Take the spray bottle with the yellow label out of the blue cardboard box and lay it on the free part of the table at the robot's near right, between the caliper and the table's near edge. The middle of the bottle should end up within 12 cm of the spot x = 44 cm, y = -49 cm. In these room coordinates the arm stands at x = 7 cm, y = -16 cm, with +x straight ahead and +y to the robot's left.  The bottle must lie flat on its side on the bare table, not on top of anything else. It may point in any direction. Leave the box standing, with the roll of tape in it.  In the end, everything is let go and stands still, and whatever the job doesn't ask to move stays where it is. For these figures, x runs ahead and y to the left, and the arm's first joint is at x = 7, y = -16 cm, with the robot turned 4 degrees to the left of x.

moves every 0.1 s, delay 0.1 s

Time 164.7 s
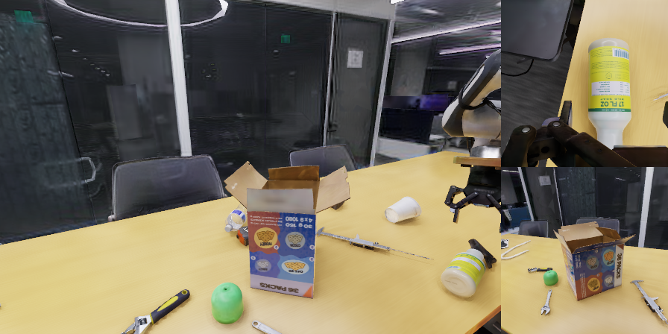C518 R647596391468586461439512578088e617475328

hold
hold
hold
hold
hold
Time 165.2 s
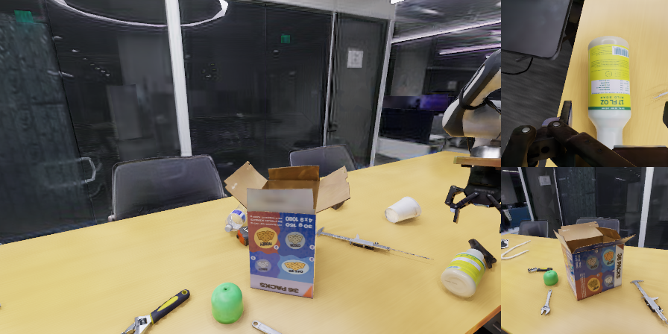C518 R647596392468587462439512578088e617475328

hold
hold
hold
hold
hold
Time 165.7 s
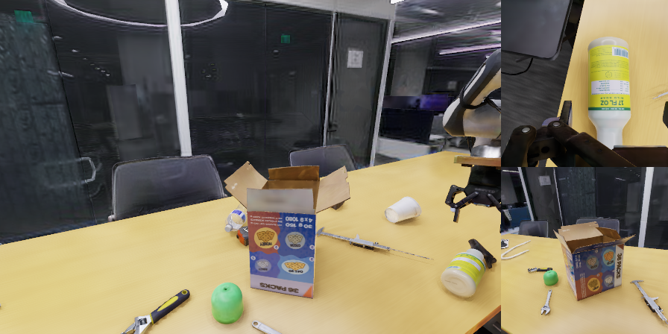C518 R647595392468587462439512578088e617474328

done
